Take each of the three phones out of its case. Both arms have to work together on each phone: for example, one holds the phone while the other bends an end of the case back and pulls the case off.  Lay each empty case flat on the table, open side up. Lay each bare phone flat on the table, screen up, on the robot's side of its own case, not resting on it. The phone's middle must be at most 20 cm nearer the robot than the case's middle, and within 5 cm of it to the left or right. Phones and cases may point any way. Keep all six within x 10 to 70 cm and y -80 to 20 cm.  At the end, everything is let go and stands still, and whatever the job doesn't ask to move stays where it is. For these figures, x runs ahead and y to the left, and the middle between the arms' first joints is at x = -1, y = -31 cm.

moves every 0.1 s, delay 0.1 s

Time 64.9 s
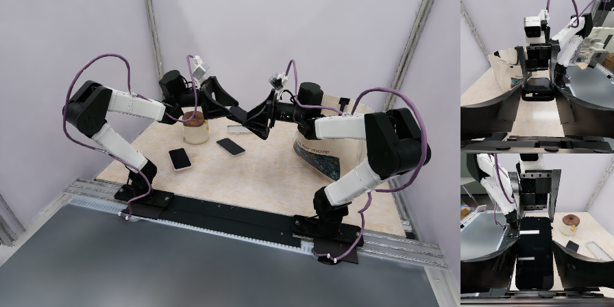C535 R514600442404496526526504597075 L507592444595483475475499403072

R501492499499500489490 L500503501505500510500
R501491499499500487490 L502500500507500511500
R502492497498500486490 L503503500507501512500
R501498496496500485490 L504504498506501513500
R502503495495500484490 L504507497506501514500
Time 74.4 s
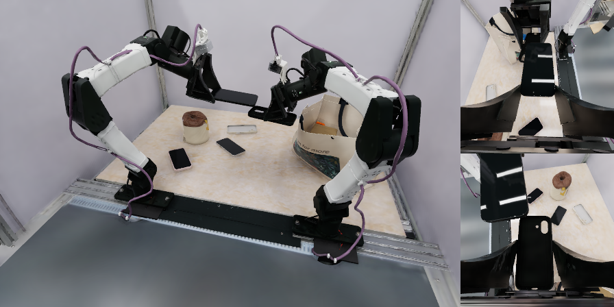C535 R531599449419547536542504591075 L493583448592534481477506403072

R488496546503522500490 L475530494495502504490
R491497548504525501490 L474538487494504504490
R494494539505521501490 L479535485494504503490
R496498536504521501490 L485539485494504503490
R498503533503521501490 L492542486495504502490
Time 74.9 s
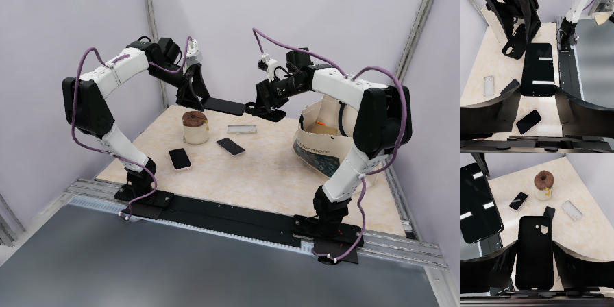C535 R526601461428549550559504581075 L485591450591538482479506402072

R498506531503520501490 L494545487494504502490
R497510530503521501490 L499547491495502502490
R499511530503521501490 L504546495497502501490
R499509530503522501490 L507547497497501500490
R500510531504523501490 L511548497497501501490
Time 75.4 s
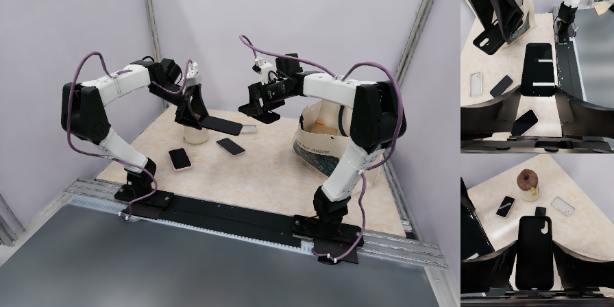C535 R524607470442550565576503565075 L483608446589539479476503403072

R500512531504524501490 L514548497497500501490
R501510527504522501490 L512540497497499501490
R503513527504523501490 L513541499498498502490
R503514527504525501490 L514541501498496502490
R504510523505522501490 L512536501498497503490
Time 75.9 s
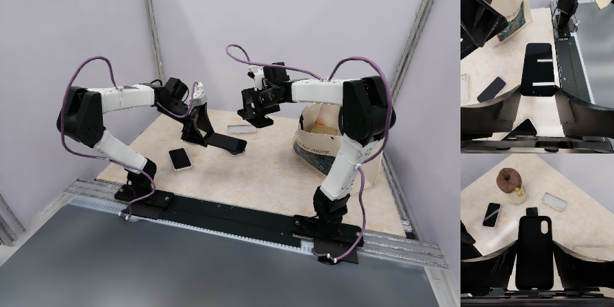C535 R523614476457551574587502549075 L487621444589537476473502404072

R504515522504524501490 L515539500498496503490
R506518522505526501490 L518538502498495503490
R508525521505529501490 L524543501498495503490
R509533519504531501490 L527543501497495503490
R513536512504531501490 L529538505498494502490
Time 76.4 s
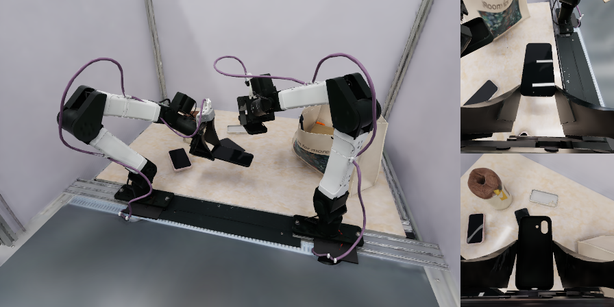C535 R523624482477552582596500526075 L493634442589537474471502404072

R516534508505530501490 L529532506500493501490
R515524505506525501490 L523523507501493500490
R515523503507524501490 L521520507501493499490
R515525502507522501490 L517522506501493499490
R515530499506522501490 L515527503500493500490
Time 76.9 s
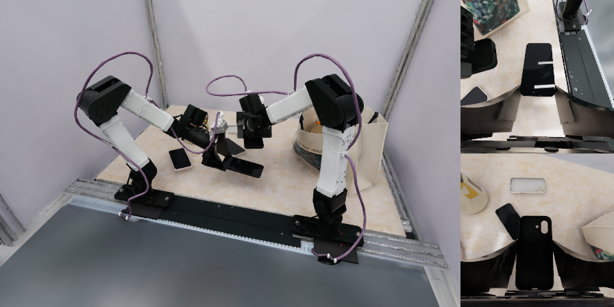C535 R526642482503553585600498497075 L503645441589537473472499404072

R514536498505520501490 L511531501500494501490
R512533500505517501490 L508528502500494500490
R510525501506514501490 L506524505501494500490
R508519503506511501490 L503521504501494500490
R505513505507508501490 L501518504502495500490
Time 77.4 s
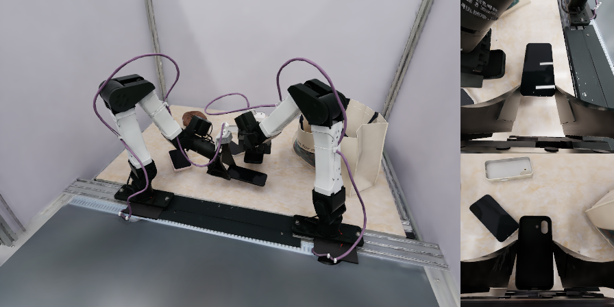C535 R529658480517554583598497481075 L507655440589537474473497404072

R504510505506506500490 L499517503501496500490
R504506505505505500490 L498515502501496501490
R504504504505504499490 L497514502500496502490
R504502504505504499490 L497512501500496502490
R505502503504504499490 L496512501500496502490
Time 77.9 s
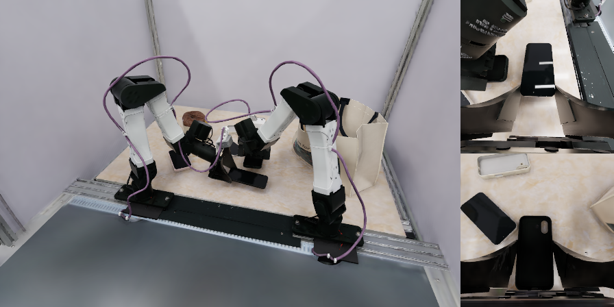C535 R529663480519552584598499478075 L507658440590535475474499404072

R505503502503504498490 L495514500499496503490
R505503502503504498490 L495516500499496503490
R505504502503504498504 L495516500499496503504
R505505502503504498500 L495517500499496503500
R505503501503504498500 L495514500499496503500
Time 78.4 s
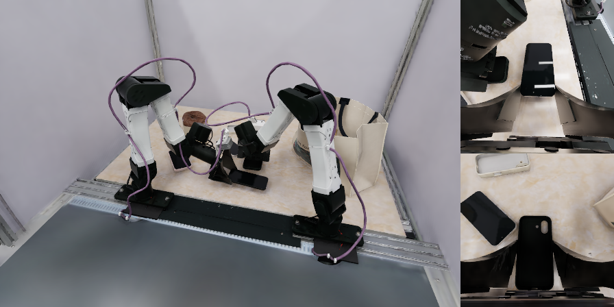C535 R529665481519551584598500478075 L508661440590535475474500404072

R505501501503504498500 L496512501499496503500
R505501501502503498500 L496510501499496503500
R506501501502503498500 L495510500499496503500
R506501501502503498514 L495510500499496503515
R506501500502503498512 L495510500499496504515
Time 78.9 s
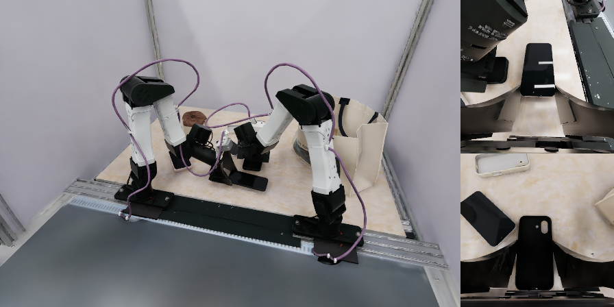C535 R529666481519550584597500478075 L508662441591534475474500404072

R506501500501503498511 L494511499498496504513
R506500500501503498500 L492514498497496506500
R506500500501503498500 L492514498497496506500
R505500500501502498500 L494512499498497505500
R503500500 L496508500499497504500
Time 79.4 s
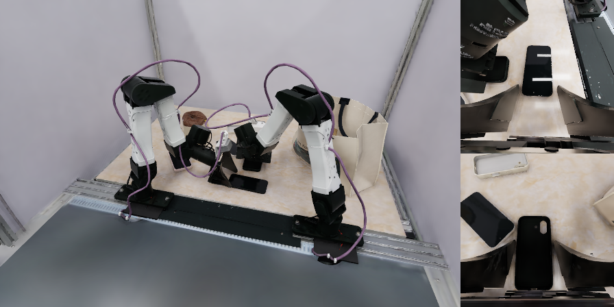C535 R529666481520549585597500477086 L507662441591534477475501403085

L498505500
L499502499
hold
hold
hold
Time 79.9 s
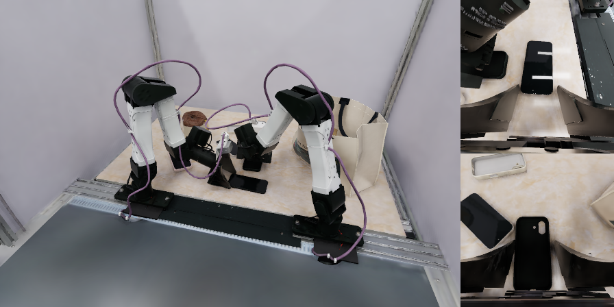C535 R530666481522548585597499475086 L506664441590538479478499403085

hold
hold
L500498500
L501498500
L501498500
L501498500
L501498500
L500498500
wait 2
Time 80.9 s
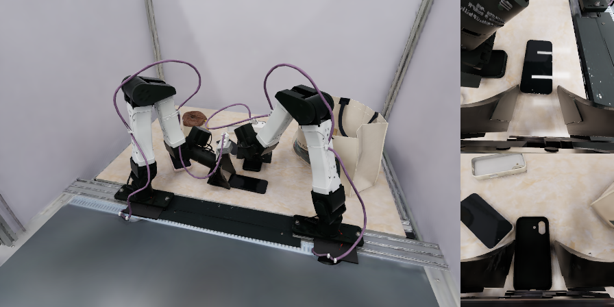C535 R530666481522548585597499475086 L506665440590538479478498402085

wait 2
L501498500500501499500
L501496500501501498500
L501491501502501497500
L502487501503501495500
L502480501504501493500
L502477500505501492500
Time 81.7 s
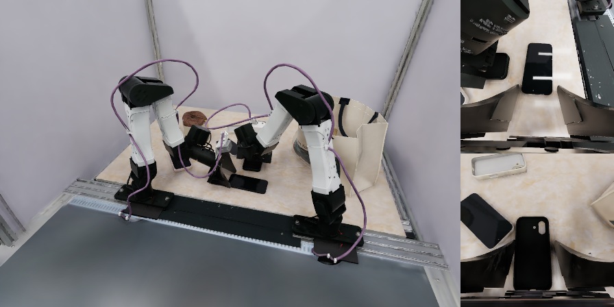C535 R530666481522548585597499475086 L507662441591536480478501402085

L502474500505501491500
L502472501505501491500
R500498500 L501470501503500492500
R500496500501500501500 L500468500501500493500
R500491501 L497464500499498493500
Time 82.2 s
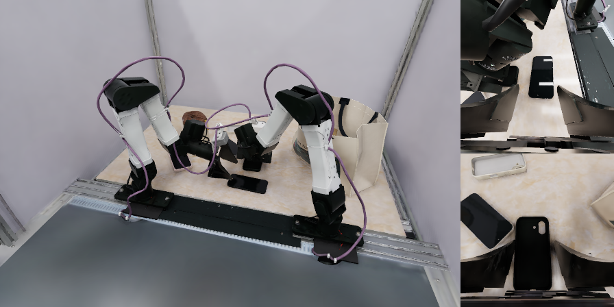C535 R530666481522548585597499475086 L508651442595526482479512403085

R499485501503500502500 L495462500496497494500
R499482501504500503500 L494465501494497496500
R499470503506501505500 L493457503492495496486
R498457504509501507500 L493449505491494495486
R493452506510500508500 L495443506491494494490
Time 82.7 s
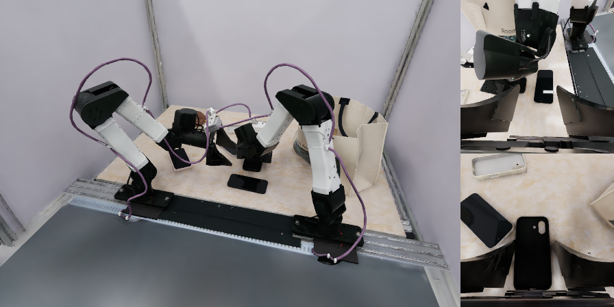C535 R530665481522548585597500475086 L506634441598515485483515403078

R490455505509499507500 L497443508492494494500
R487463503507498506500 L497452508490494496500
R490474502505499504500 L498471508491495499500
R483474503504497503500 L498470509491494499500
R485474505504498503500 L499480509493495500500
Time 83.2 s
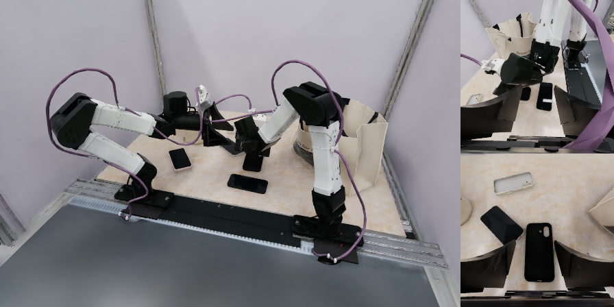C535 R527656481517543588597507478086 L504615441599503489489512401072

R488474506504498503500 L500483509495495500500
R493476507504500504500 L501489510497496500500
R497479506504500503500 L502493510498496501500
R497479506504500503500 L502493510498496500500
R496478506504500503500 L502492510499496500500
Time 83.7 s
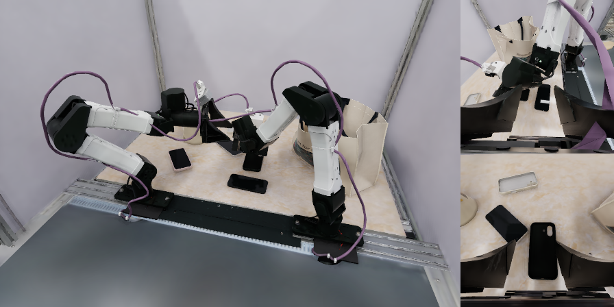C535 R524655481516543589598507479086 L504612441599502490490508401072

R496479506504500503500 L502493509499497500500
R497483505503500503500 L502496507
R499492502 L501500504
L501502502
R501505499
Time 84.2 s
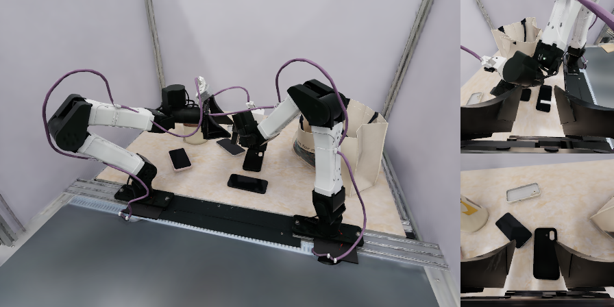C535 R523648483514540591597511480086 L504609443600502492492507401072

R501505499
R500504499
R500504499
R500504499
R500504499
R500504499
R500504499
R500504500
R500504499
R500504499
R500504499
R500503499
R500503499
R500503499 L497493498500499499500
R500503500 L495487495500499498500
R500502500 L493472495499498496500
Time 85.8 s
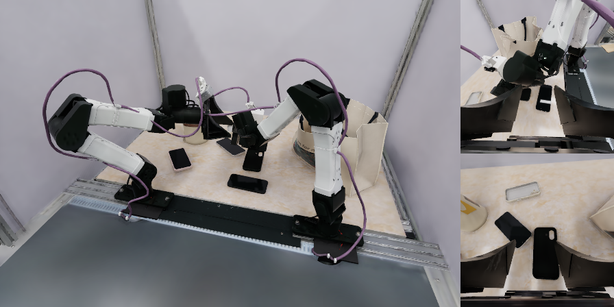C535 R523649483514540590597511480086 L504610443600503493492507401072

L491460495497497495500
L492461496497497495500
L494462499495496496500
L495466502493496497500
L496464504492495497500
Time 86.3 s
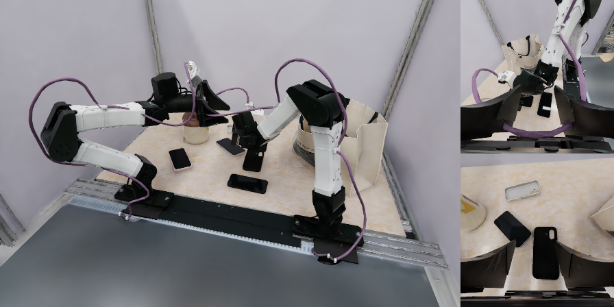C535 R523649483514541590597510480086 L502594442600493495495509401072

L497474504493496498500
R493499500500499500500 L497473505493496498500
R487499500500497499500 L497470506493495497500
R485499500500497499500 L497470506494495497500
R473498501500495499500 L498469507494496497500
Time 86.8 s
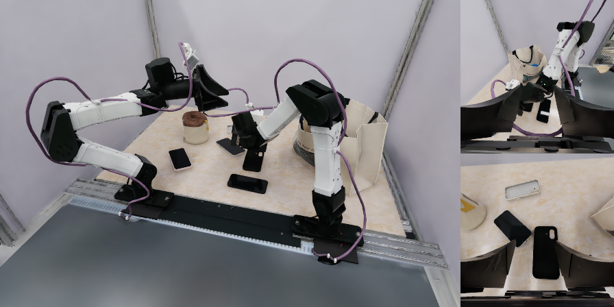C535 R523650482514541590598510480086 L501581443599488498499505400072

R463494503500493499500 L499475508494496498500
R453492504500490499500 L501484508494496500500
R450494503499489498500 L501491507494497500500
R452496501498489497500 L500497505495497501500
R453498501498489496500 L500501504495498501500
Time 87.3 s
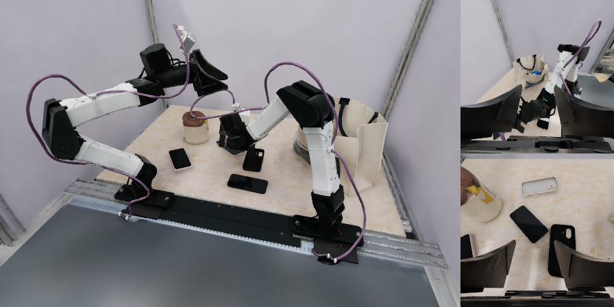C535 R510650482506541591599510490086 L500569444598482502502503400072

R453498500498489496500 L500501504496498501500
R453498500498489496500 L500502504497498501500
R452498500498489496500 L501503504497498501500
R452498500498489496500 L501502504498498501500
R453498500498489496500 L500502504498498501500
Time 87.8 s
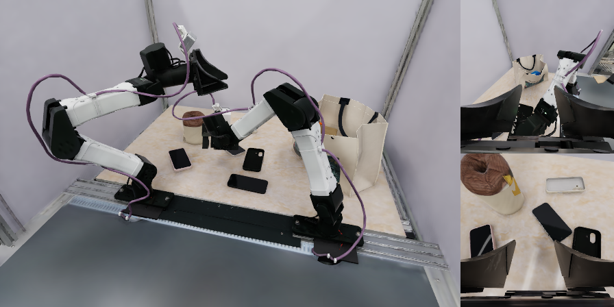C535 R490651482494543590600506504086 L500568444598482502503501400072

R453499500498488496500 L500502503
R452499499498488496500 L500502502
R453499499498488496500
R452500498498488496500
R452501498498488495500
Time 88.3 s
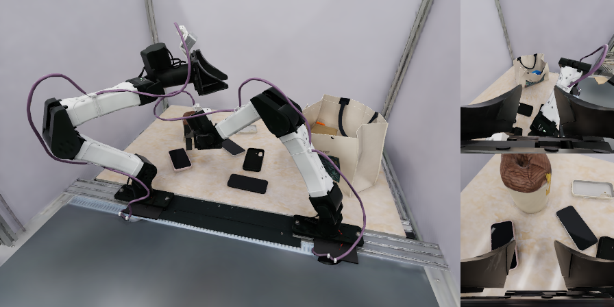C535 R472652483483545588598504517086 L500569445598483504504500400072

R457501498498489495500
R462503498498490495500
R469503497499491496500
R474502498499492496500
R478501498499493497500
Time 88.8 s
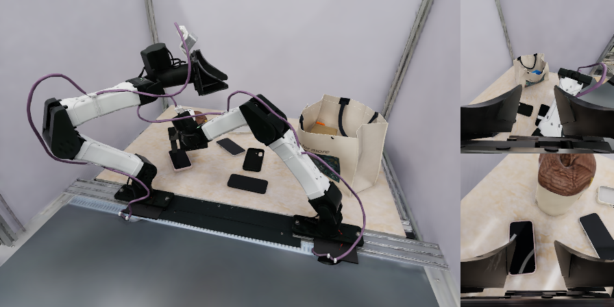C535 R457654482474547584596501529086 L500569445598483504504499400072

R481500499500494498500
R484499499500496499500
R486500499500496499500
R487500500500497499500
R488498500500497499500
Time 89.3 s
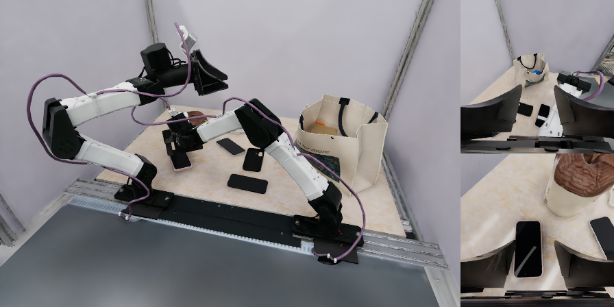C535 R452657482471549582594499534086 L500569445598483504504499400072

R491499500
R493500500
R495499499
R495498500
R495496500
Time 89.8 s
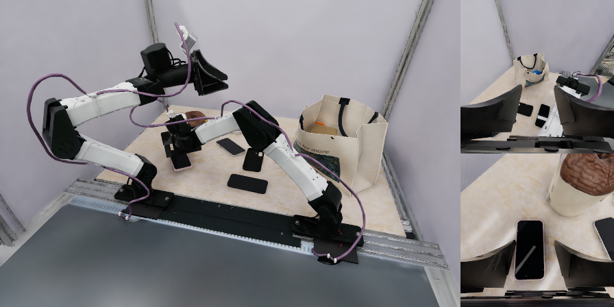C535 R450659482470550582594498535086 L500569445598483504504499400072

R495495500
R495495500
R495495500
R495495500
R495495500
R497496501
R499498501
hold
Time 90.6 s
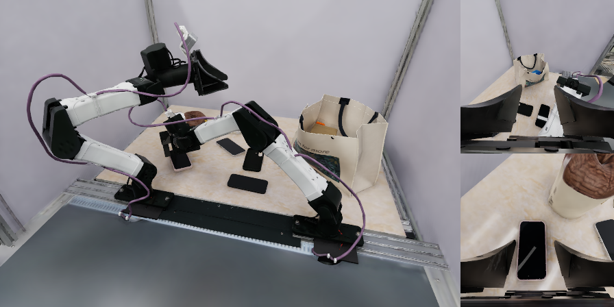C535 R449658482469549582593499536086 L500569445598483504504499400072

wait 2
R500503499
R499507498
R498509497
R497510496
R496507497501500502500
R496504497
